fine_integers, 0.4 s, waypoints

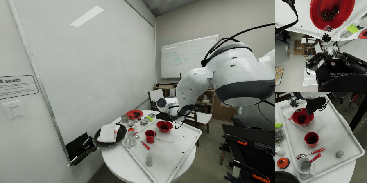R 622 -268 200, 12 -78 -62, 99 13 3, 24. Camera 391 557 658, 55 -79 -26, -83 -55 -7
62170,-26760,19963,15610,17439,-7226,2373

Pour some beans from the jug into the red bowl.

62043,-26736,19935,15556,17377,-7270,0
